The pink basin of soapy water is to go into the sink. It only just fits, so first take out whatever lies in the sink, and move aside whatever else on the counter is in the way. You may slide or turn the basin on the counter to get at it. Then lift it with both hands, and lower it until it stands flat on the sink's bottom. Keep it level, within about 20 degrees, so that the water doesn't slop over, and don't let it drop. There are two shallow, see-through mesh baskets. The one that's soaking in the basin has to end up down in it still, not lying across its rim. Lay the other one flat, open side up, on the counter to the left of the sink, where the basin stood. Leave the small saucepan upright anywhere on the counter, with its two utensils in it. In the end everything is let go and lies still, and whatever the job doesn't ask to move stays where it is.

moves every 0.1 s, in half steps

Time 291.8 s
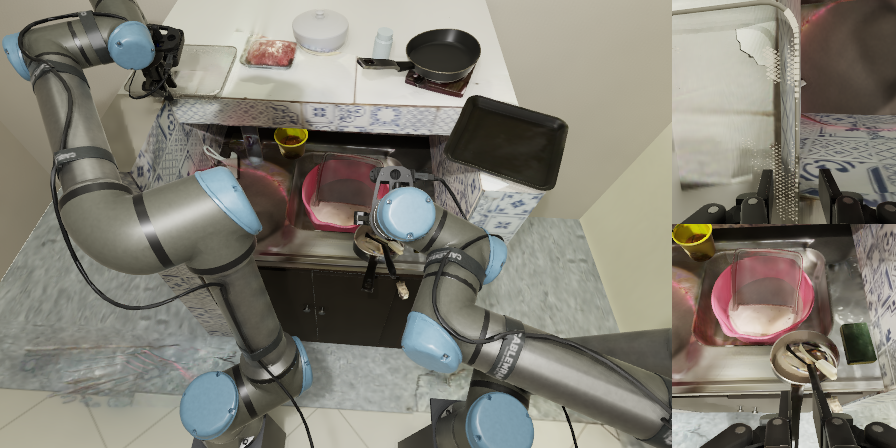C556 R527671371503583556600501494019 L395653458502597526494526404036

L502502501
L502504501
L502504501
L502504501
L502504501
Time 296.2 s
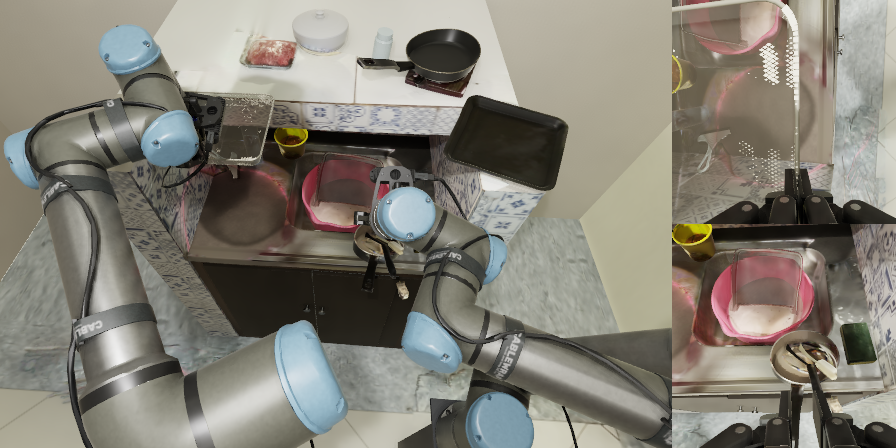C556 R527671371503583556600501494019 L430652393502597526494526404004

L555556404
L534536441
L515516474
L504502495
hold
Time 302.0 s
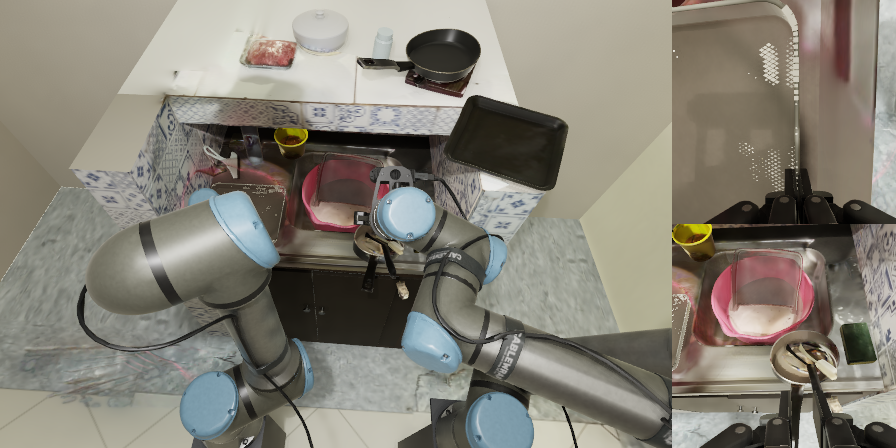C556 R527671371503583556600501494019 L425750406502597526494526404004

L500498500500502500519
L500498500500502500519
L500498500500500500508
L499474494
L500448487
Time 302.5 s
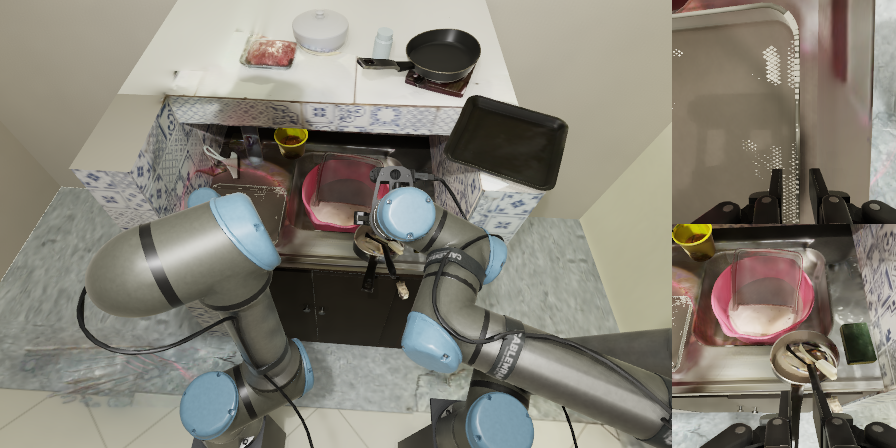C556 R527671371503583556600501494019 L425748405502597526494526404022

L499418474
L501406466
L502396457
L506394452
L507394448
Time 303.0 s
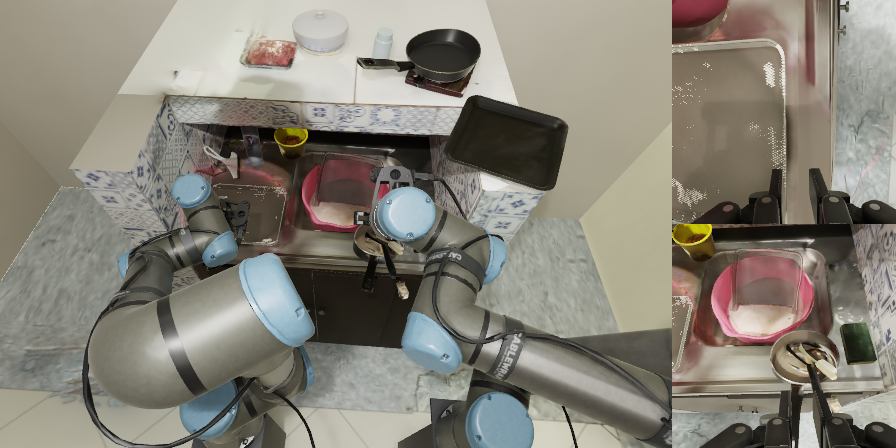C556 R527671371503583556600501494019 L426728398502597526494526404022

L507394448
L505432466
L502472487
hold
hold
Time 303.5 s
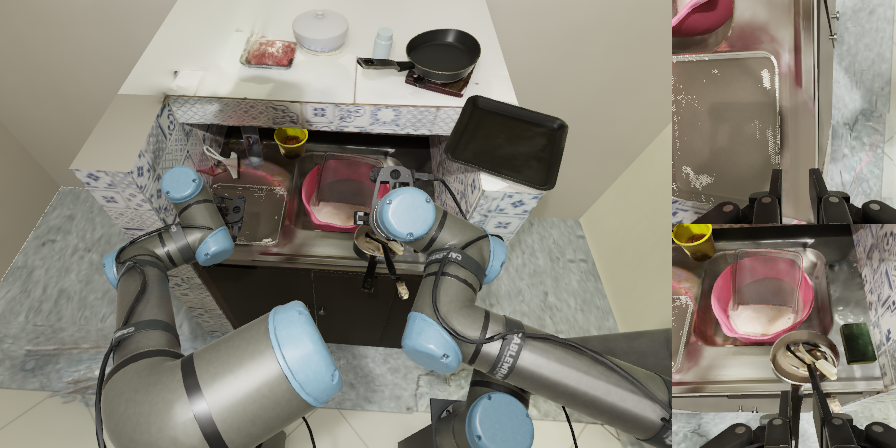C556 R527671371503583556600501494019 L427715391502597526494526404022

hold
hold
hold
hold
hold
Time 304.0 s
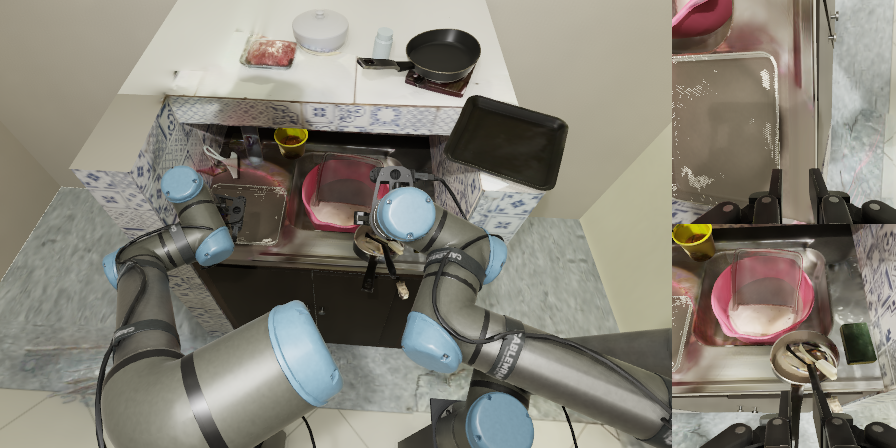C556 R527671371503583556600501494019 L427715391502597526493526404022

hold
hold
hold
hold
hold
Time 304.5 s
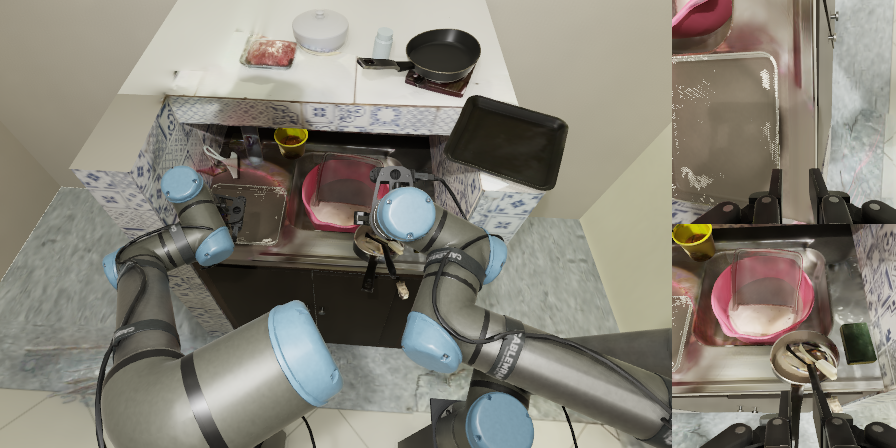C556 R527671371503583556600501494019 L427715391502597526493526404022

done
